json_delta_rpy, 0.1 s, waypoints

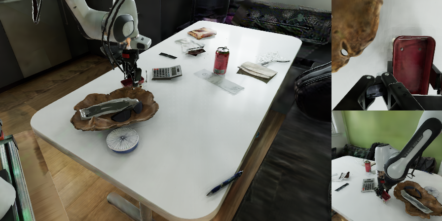R 557 349 32, 0 0 -100, 1 100 0, 51. Camera 176 -471 563, 45 65 -61, 83 -56 0

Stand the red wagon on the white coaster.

{"arm": {"position": {"x": -1.4, "y": -0.6, "z": 21.0}, "rotation": {"roll": 0.0, "pitch": -0.1, "yaw": -0.8}, "grip": 0.40}}
